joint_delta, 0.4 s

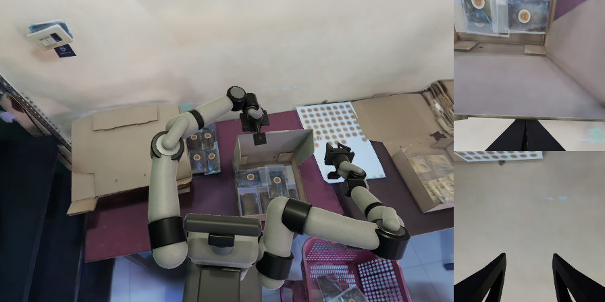R joints -34 107 -55 -118 -93 19 1, 457 -423 299, 94 5 -34, -5 100 0, 44. L joints -102 11 -79 -67 8 -30 -79, 456 -81 367, 7 1 -100, -23 97 0, 0. Camera -181 -17 1263, 51 3 -86, 7 -100 1

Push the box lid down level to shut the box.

R500500500500500500500501 L486544463380557561523500
